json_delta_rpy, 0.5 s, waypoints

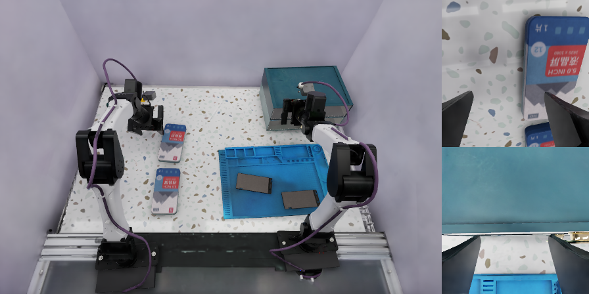R 475 -336 129, 85 0 -53, 0 -100 0, 85. L 466 244 73, 33 -19 -92, -16 -98 15, 86. Camera -158 30 957, 51 -6 -86, -8 -100 2

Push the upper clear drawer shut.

{"right": {"position": {"x": 1.5, "y": -0.3, "z": 1.6}, "rotation": {"roll": -0.2, "pitch": -0.9, "yaw": 0.4}}, "left": {"position": {"x": -0.1, "y": -0.1, "z": 0.1}, "rotation": {"roll": 0.0, "pitch": 0.1, "yaw": 0.0}}}
